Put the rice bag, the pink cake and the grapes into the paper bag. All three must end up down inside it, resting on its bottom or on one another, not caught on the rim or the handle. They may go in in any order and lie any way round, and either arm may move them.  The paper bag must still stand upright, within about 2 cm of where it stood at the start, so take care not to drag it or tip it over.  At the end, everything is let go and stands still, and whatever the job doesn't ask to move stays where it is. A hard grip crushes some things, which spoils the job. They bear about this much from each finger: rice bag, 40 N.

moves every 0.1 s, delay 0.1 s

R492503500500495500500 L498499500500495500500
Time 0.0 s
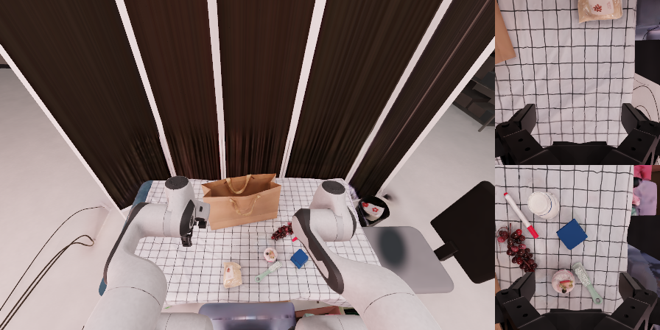C545 R573710356501600499503499400085e575625238 L450709357498600499498499400085e451625240

R484507500500491500500 L496497499500491500500
R466516500500481500500 L492493499501482500500
R454522500500473501500 L490490497501474500500
R445526500500469501500 L487489497500469500500
R444526501500468501500 L487489497500467499500
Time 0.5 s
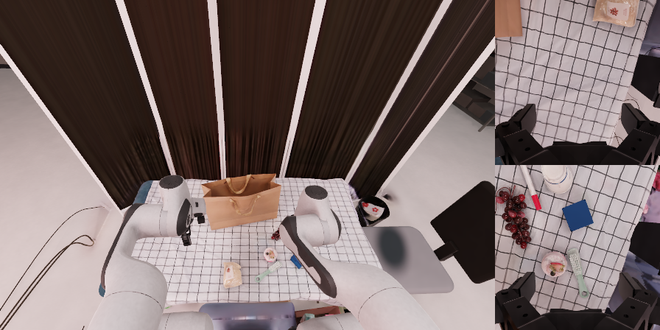C545 R559716355501600499536499407085e578623242 L446706357499600499530500405085e454625238

R443526501500467501500 L487488498500466500500
R443527501499467501500 L487488497500466500500
R444526501500467501500 L488489497500469500500
R443525502500468501500 L489490498501471499500
R443526501500468501500 L493493498500479500500
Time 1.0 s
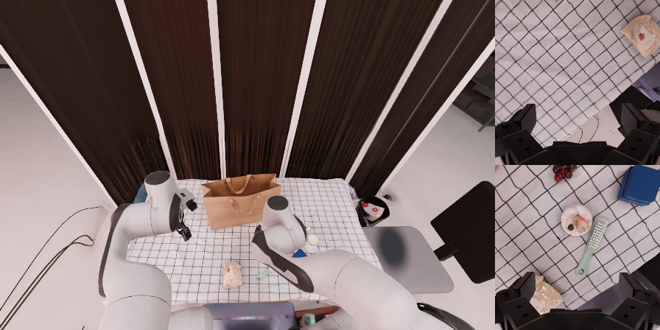C545 R529730355501600500584499445085e579619257 L439701356500600500579500439085e462626238

R442526501499467500500 L496495498500487500500
R443526502500467500500 L499498500500494500500
R443525502500467500500
R448528501500470501500
R452530501499473501500
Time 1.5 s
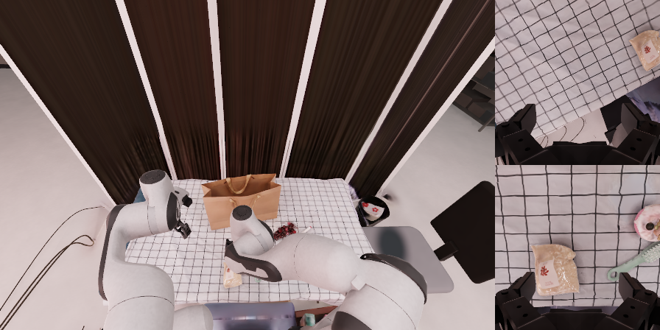C545 R500743354500600500600500503085e567617278 L437699355500600500588500453085e464627238

R469533502500482500500
R481535502500490500500
R494527502501496500500
R498519501
R500507501
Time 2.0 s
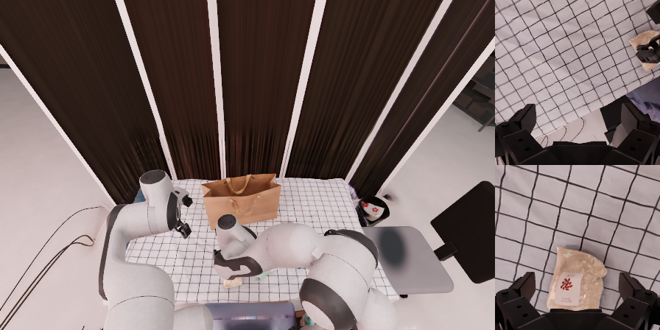C545 R488758354500600500596500527085e556621293 L437699355500600500588500453085e464627238

R500503500
hold
hold
R499509501
R499517502
R499530504500501500500
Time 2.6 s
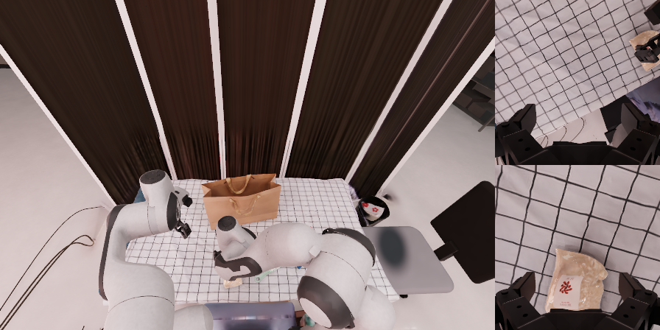C545 R488761354500600500596500527085e555623295 L437699355500600500588500453085e465627238

R500537505
R499536503
R499532501
R498521501
R499517501
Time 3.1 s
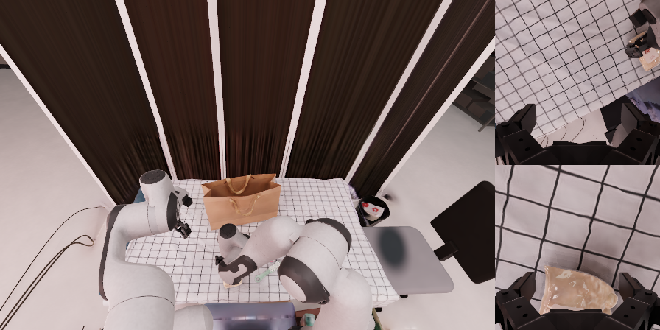C545 R489777354500600500597500526085e548629306 L437699355500600500588500453085e465627238

R500509499
R502505495
R503500491
R505500488
R504499490
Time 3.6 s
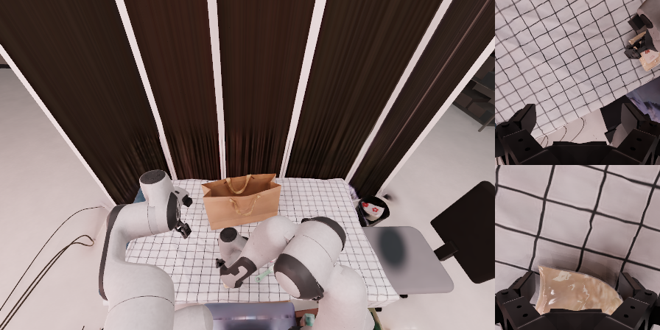C545 R489781352500600500597500526085e546630308 L437699355500600500588500453085e465627238

R503499493
R502499497
hold
R500500499500500500460
R500500500500500500460
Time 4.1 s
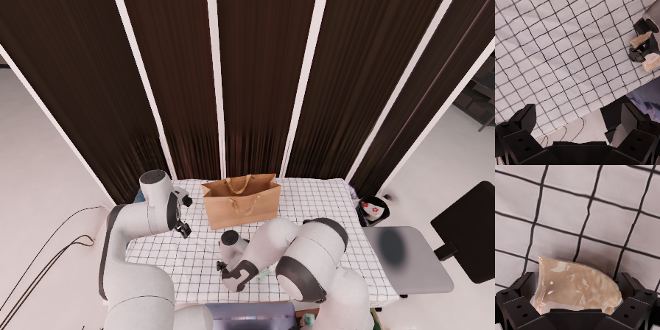C545 R491781350500600500597500526083e546629306 L437699355500600500588500453085e465627238

R500500500500500500460
R501501499500500500460
R501502499500500500460
R501502499500500500460
R501501499
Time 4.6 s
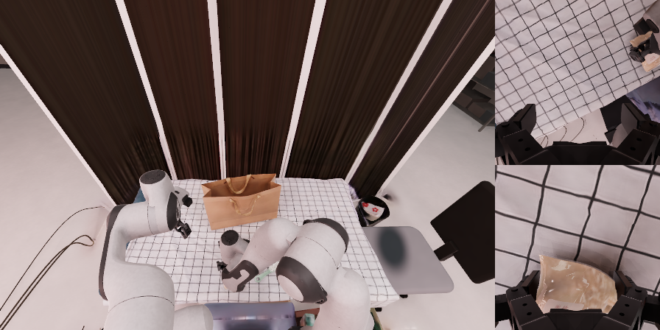C545 R490781350500600500597500526073e547629306 L437699355500600500588500453085e465627238

R501501499
R501501499
R501501499
R501501499
R501501499
R501501499
R501501499
R501501499
R501501499
R501501499
R501501499
R501501499
R501501499
R501501499
R501501499
R501501499
R501497499
R501493499
R501478499 L509496502500498496500
R499463501 L518492504500496493500
R502449503500505502490 L537483509499491486500
R505446503499509504490 L551478513498487480500
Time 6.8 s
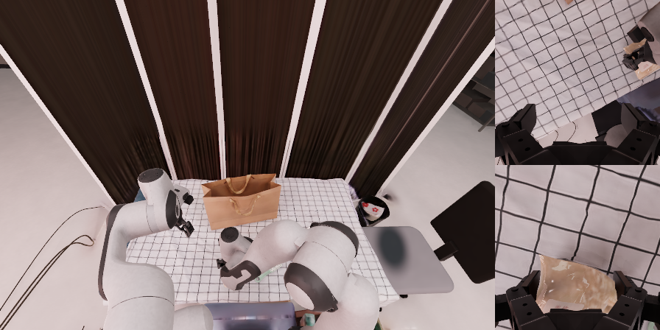C545 R491771350499600501597500524073e552625300 L442697356508600501590493458085e464626239

R513449508498518509490 L560474515496486477500
R517451512497526513490 L559474515496485477500
R521453515495530516490 L561474515494486476500
R521453514493532517490 L561473515493486476500
R519452514491532518490 L558474515492487477500
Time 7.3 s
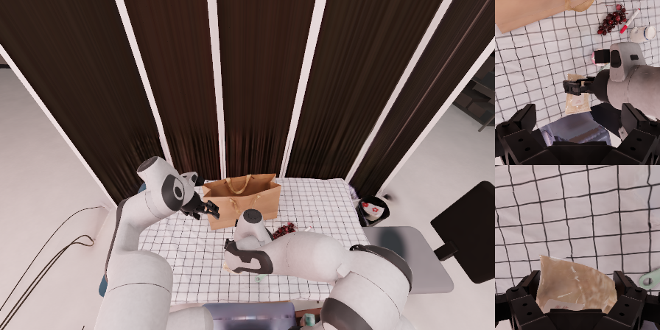C545 R498747356480598500596520480073e566618281 L473683364547588502587453484085e460623244

R520452514489531517490 L555475515492488478500
R519453513487529517490 L541483510494492484500
R519452515486529517490 L527490508496495490500
R518451515484528517490 L510496504497497496500
R519451515482527517490 L504499502
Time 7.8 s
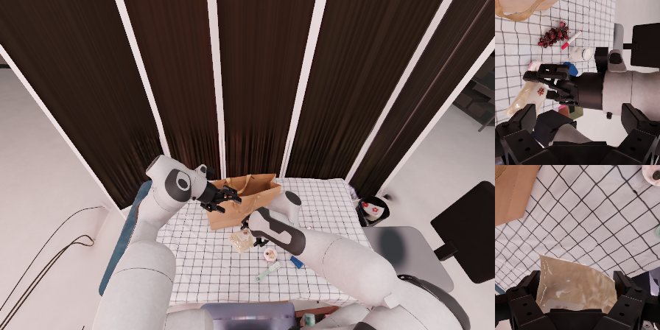C545 R510724365451587499559532426073e577617267 L494674369571571503571429502085e458621248

R518453514481525516490
R518455514481523516490
R511466509486516512490
R506475506491509508490
R500488501496504503490
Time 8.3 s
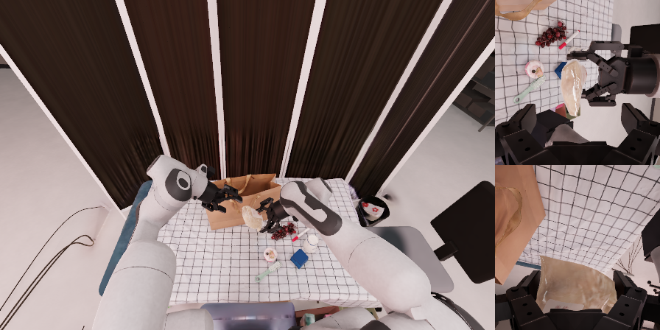C545 R519705372431572498518514403073e581618263 L495673369571570502570429503085e458621249

R498493500
R498496500
R498496500
R498495500
R499496500
R499498500
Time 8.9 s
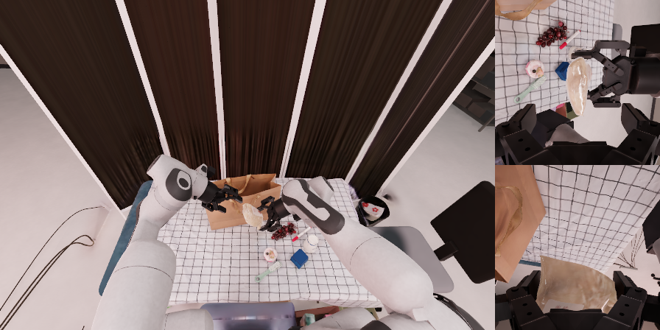C545 R519703372430571498515512402073e581618262 L494674370571571502570429503085e457621249

hold
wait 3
L504505499
L509509499
L519519498501500500490
L526524499501500500490
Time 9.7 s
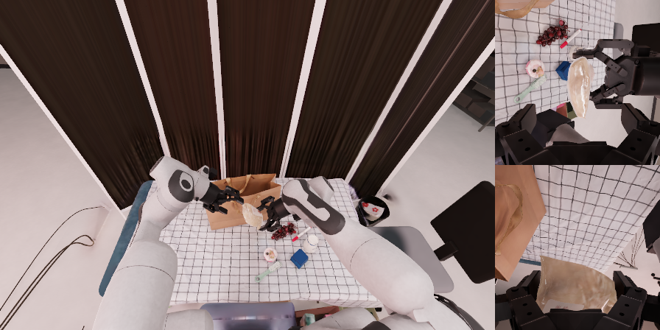C545 R519702372430571498515512402073e581618262 L497676369571571502571429503083e457621249

L527527499501500500488
L525525500501500499494
L520520501500500499493
L517517501
L511509501
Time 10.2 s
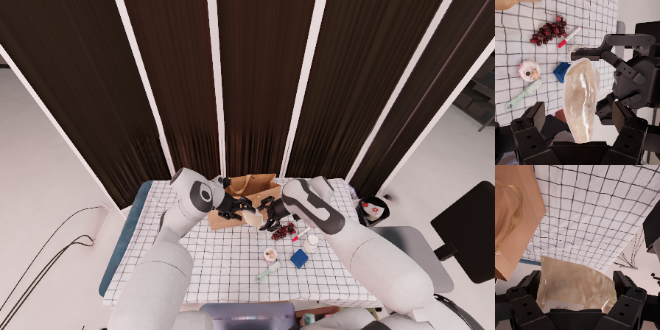C545 R519702372430571498515512402072e581618262 L509688369571571501571429502067e458621250

L506505501
L502503500501499500460
L501501501501500500460
L501500500500500499460
L501499499500500499460
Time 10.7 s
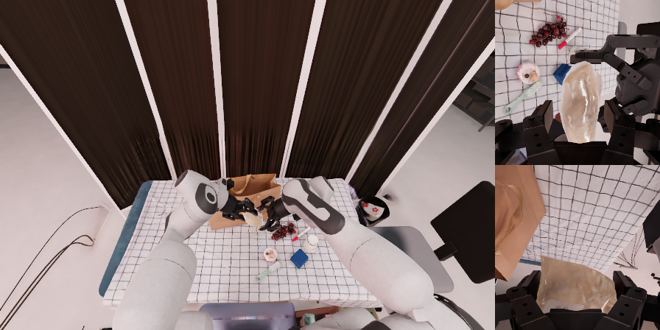C545 R519702372430571498515512402072e581618262 L511691369570571502571430502047e458621251

L500500500500500499460
L500500500500500500466
L501500500500500500469
L501500500500500500469
L500500500500500500469
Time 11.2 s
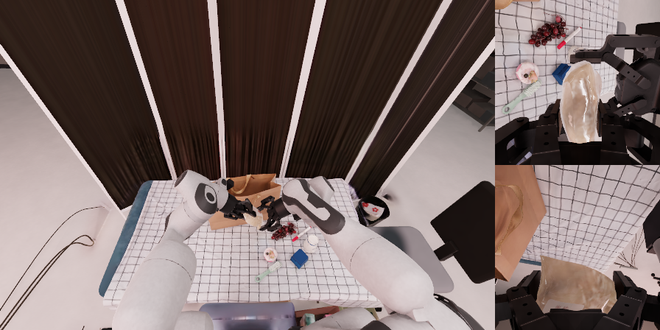C545 R519702372430571498515512402072e581618262 L511691369571571502571429502031e458621251

hold
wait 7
R500500499500500500514
R500500499500500500513
R500500499500500500513
R500499500500500500507 L500501500500500500473
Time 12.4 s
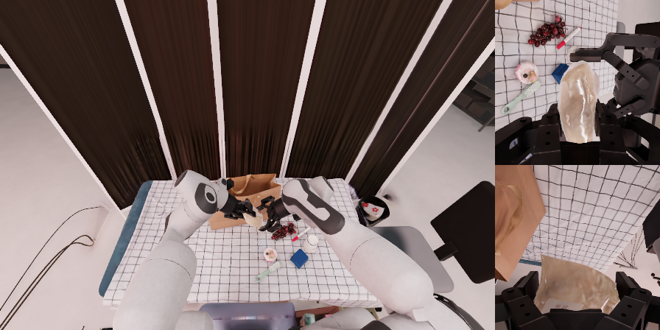C545 R518702372430571497516512402082e581618262 L511690369571571502571429502027e458621251

R502500501 L499500500500500500473
R502500501 L499500500500500500473
R502500501
hold
hold
hold
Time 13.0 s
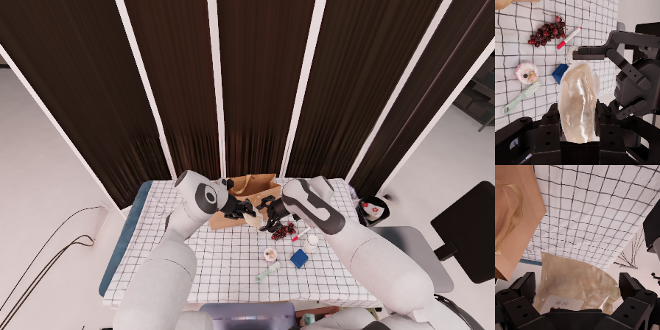C545 R519702372430571498515512402085e581618262 L511691369571571502571429502027e458621251

hold
R504497500
R508493500
R517485500
R522479501
R527490505500499495500 L499500507499499504490
R528505511500498491500 L499499513499498509490
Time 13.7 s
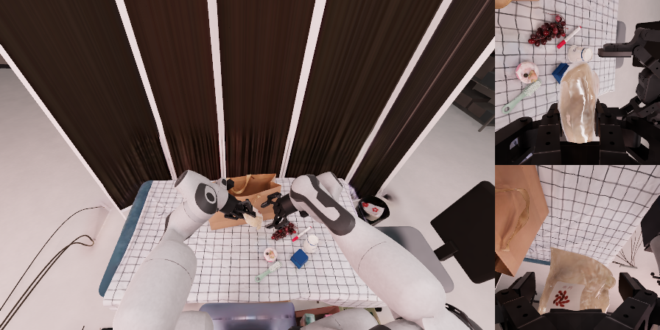C545 R526696373430572498516512402085e582618261 L511691369570571502571430503027e458620252

R527529520499497485500 L498498530497496516490
R528542526499496482500 L498497542496495520490
R529549529499495479500 L496498553497495520490
R528548528499495479500 L497498555497496518490
R529545528499495479500 L497498554498496517490
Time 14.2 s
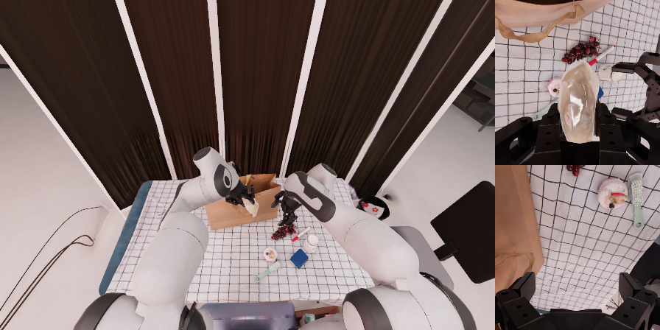C545 R541713384454589493525506403085e578617275 L509690387546589502588454511027e460618269

R529546529499495480500 L498497555498496516490
R529547529499495480500 L498496555498495515490
R529548529498495480500 L497497554498495515490
R527547526498496481500 L498497552499496514490
R524546524498496483500 L499496548499497514490
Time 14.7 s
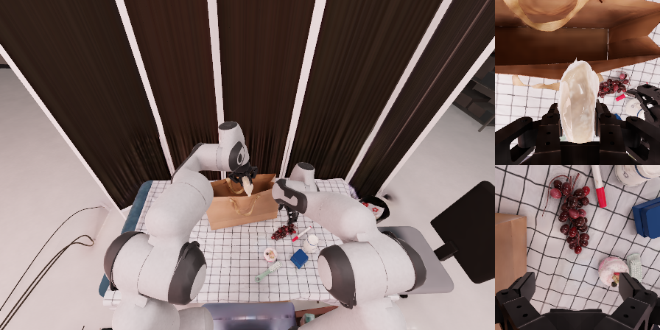C545 R557738398490599488534492406085e572621298 L507690415520598502596480519026e456621298

R516543515500497488500 L500497534499497510490
R509540507500499493500 L500496524499498507490
R503528501 L499497509
R502518499 L500497502
R499506500
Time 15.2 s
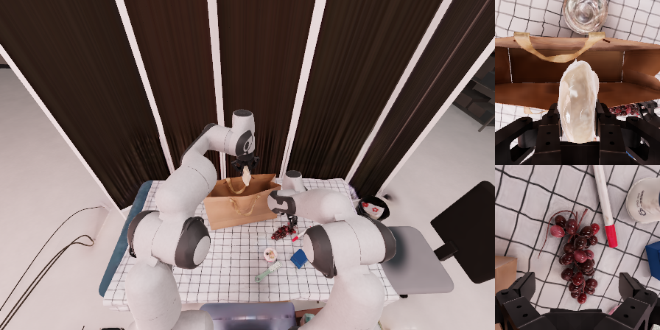C545 R564757403505599486535485408085e569627313 L506689428506600501597494523026e455628316

R498502499
R498501501
R498501501
hold
hold
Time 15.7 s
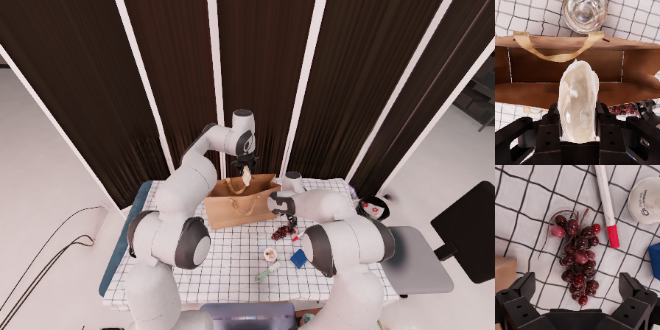C545 R563758403505599487535486408085e569628314 L506689428506600501597493523026e455628316

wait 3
R500503499 L501506501
R500507499 L501512501
R500511498 L503530501
R499512498 L504543502
R500515498 L505555502
R500517497 L505558502
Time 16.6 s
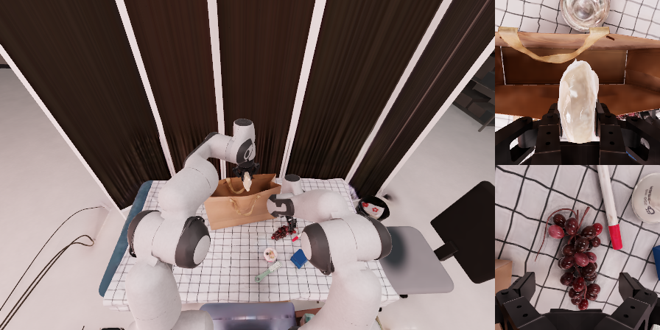C545 R563763402505599487535486408085e568629316 L507702427507600501597493523026e455629317

R500519497500500500495 L504558501
R500518497500499500495 L504557501
R500516498 L504554501
R501516498 L504551501
R502515499 L504544500
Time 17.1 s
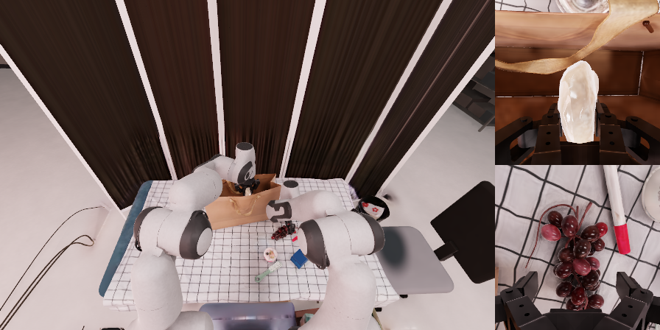C545 R563772400506599487536486408080e567632320 L509731427507600501597493523026e456633323

R501513499 L504539499
R501511499 L503533500
R500510499 L503530501
R501507499 L502526502
R501505500 L502523502
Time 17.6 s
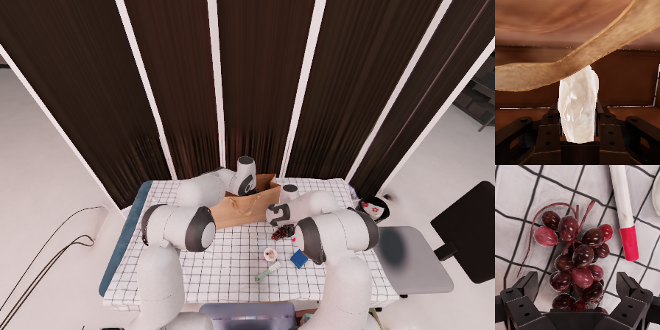C545 R564779399506599487536486408080e567634323 L511751426507600501597493523026e457638329

R501503500 L501514502
R500503500 L501509502
R500502500 L501503502
L501501501
R500499500500500501460 L501501501500501500540
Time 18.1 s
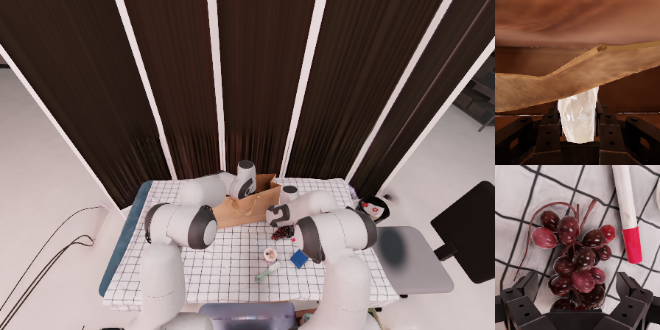C545 R564780399506599487536486408080e567635324 L511755427507600501597493523026e457640332

R500499500500500501460 L500501501500501500540
R500499500500500500460 L500501501500501500540
R500499500500500500460 L500501501500500500536
R500500499500500500460 L501501501500500500527
R501500499500500500460 L501500501500500500518
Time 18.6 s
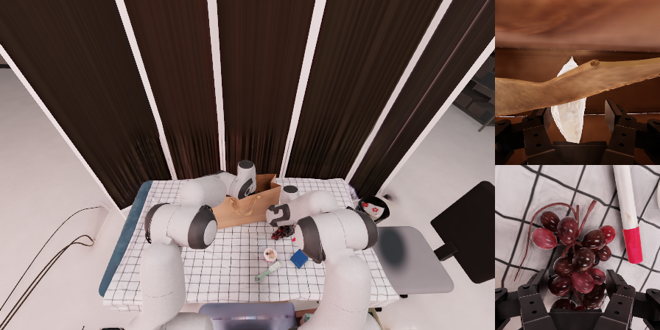C545 R564780400505599487536486408058e567635324 L511755427507600501597493522058e457640332

R501500500500500500460 L500500500500500500509
hold
hold
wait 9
R499496500 L500494500
R499492501 L500488500
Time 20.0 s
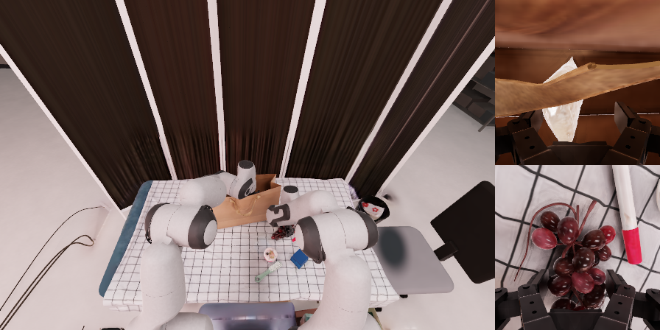C545 R564779400505599487536486408058e567634324 L511755427507600501597493522072e457640331

R499478502 L498473500
R498467503 L498463499
R495457502500496501490 L497451500
R492455500500492503490 L497447500
R485461493501482508490 L496441501
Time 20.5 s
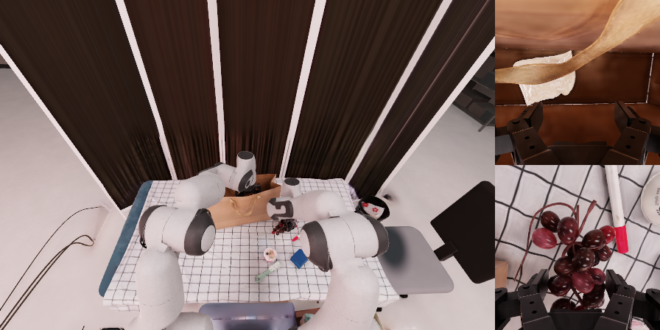C545 R562765401504599488540487409058e569629316 L510738427507600502597493523072e457634325

R481467489502473512490 L495438502
R479472485504468515490 L494440497500501498500
R478472484505467515490 L494444491499502496500
R477471484507467514490 L491456473500503490500
R477471484508466514490 L489462461500504486500
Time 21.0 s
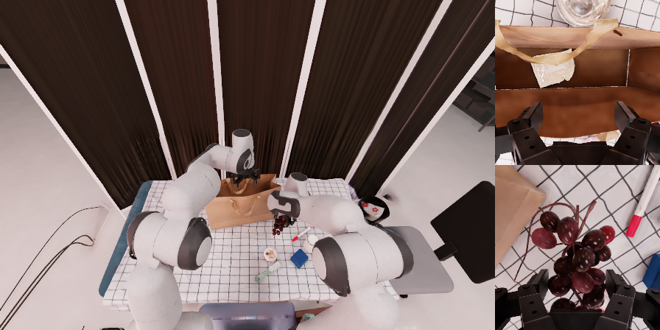C545 R553748396488599493582506443058e571622301 L507707425511599502597489521072e456627312

R476472484510466513490 L486470448501504483505
R478473485511467513490 L487471445501505482505
R477472485513468513490 L488472446502505480506
R476472484514468513490 L486471446502504481500
R477471485515468512490 L487471446503504481500
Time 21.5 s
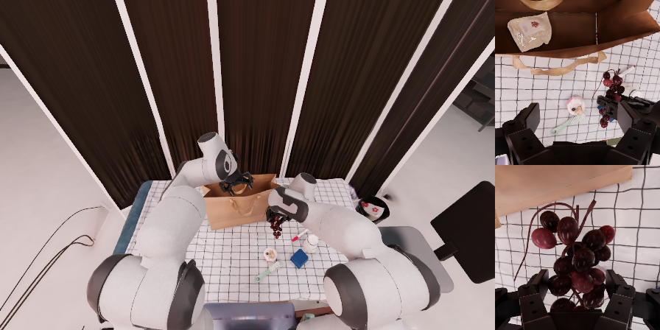C545 R541733389469595499595531506058e573618285 L501690399541591502590459513079e457618281

R477472485516468511490 L489471445503505481500
R477472486518469511490 L489472448503504481500
R477472485519470511490 L488474452502504483500
R477472484520471510490 L492481466502503488505
R477471485521471509490 L496488477501502492505
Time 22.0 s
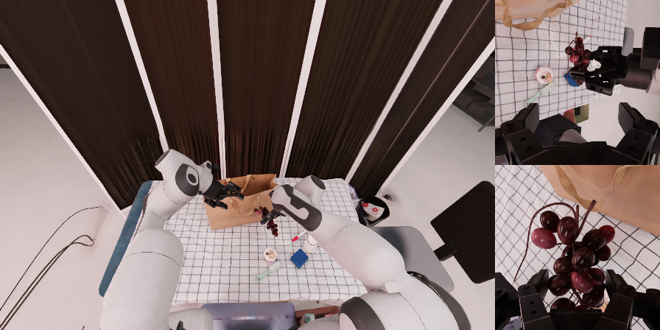C545 R529718382450587505566534567058e576617270 L495676373567574502574433504080e458620253

R477471485523472509490 L500496492501501496500
R477472485524473509490 L501499498
R478473485524475508490
R479475487523477507490
R484482491517484506490
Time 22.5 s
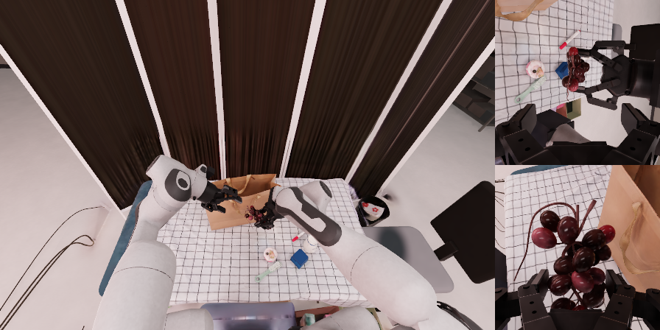C545 R518703374435575510519503598058e583619258 L494674369571570502570429502085e458621248

R490488494511490504490
R496496498505495502490
R497498499
hold
hold
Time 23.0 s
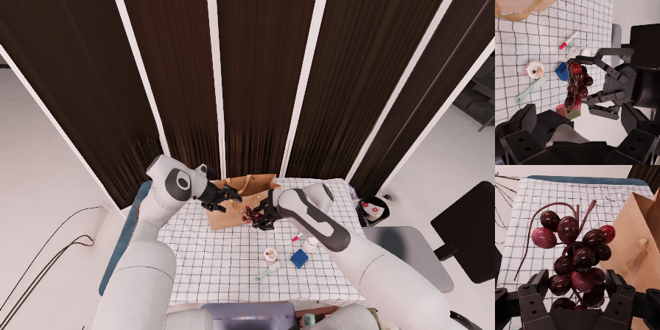C545 R515698372430570512506490599058e586620255 L494674370571570502570429502085e458621249

hold
hold
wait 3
L505504499
L510509498
L520518497500500501493
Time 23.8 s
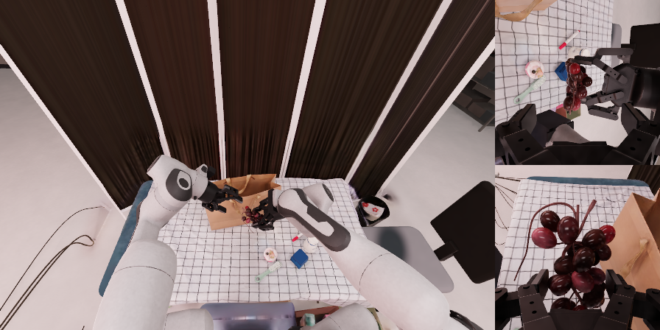C545 R514698372429570511506490599058e587620255 L495674369571570502570429502085e458621249

L526523497500499500493
L528524498500499500491
L525524499
L519520500
L516518501
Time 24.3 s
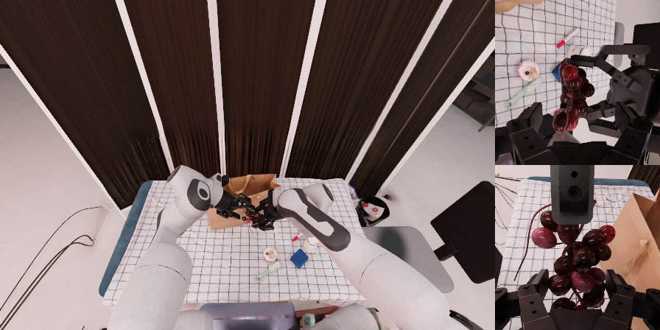C545 R514698372429570511506490599058e587620255 L508685369571571502571429503073e459621249

L509511500
L506506500
L502502500501500500460
L500501500501500500460
L499501499500500500460
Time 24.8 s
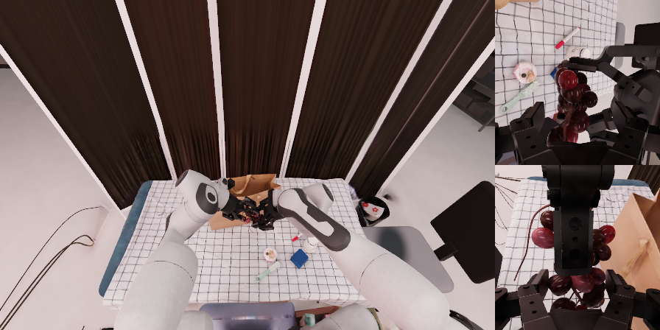C545 R514698372429570511506490599058e587620255 L512690369571571503571429503059e459621250

L499500499500500500460
L500500499500501500460
L500499499500501500460
L500500499500501500460
L500500499500500500460
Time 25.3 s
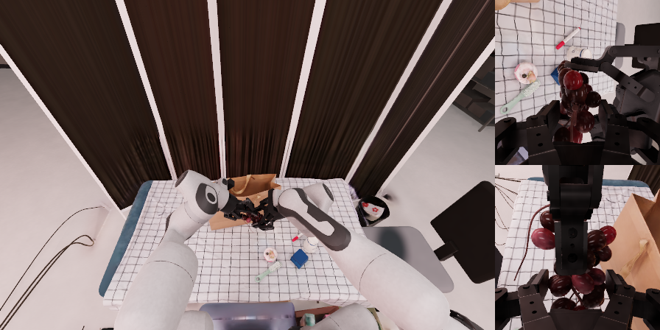C545 R514698372429570511506491599058e587620255 L512690369571571503571429503041e459621250

hold
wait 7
R501500500500500500527
R501500500500500500527
R501500500500500500527
R500500500500500500520 L498500502
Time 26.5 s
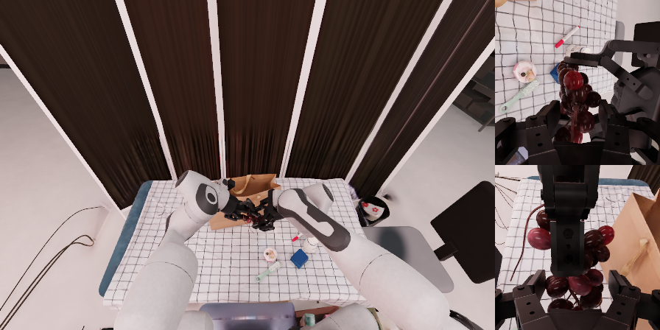C545 R514699372430570511506490599069e587620255 L512689368571570502570429502040e459621250

R499499500500500500511 L497502503
L498502502
L499501501
hold
hold
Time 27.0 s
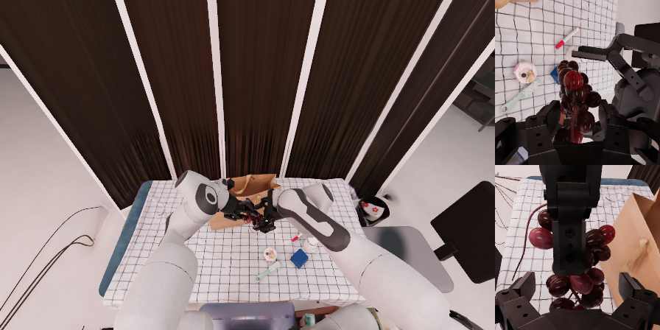C545 R514698372430570512507490599085e587620254 L512690369571571503571429503040e459621250

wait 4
R504496499
R508492498
R517484496
R522479495
R523488496493505498500 L502496504499500503490
R521500497486509496500 L503491508499499506490
R515520501479514492500 L508481520497498513490
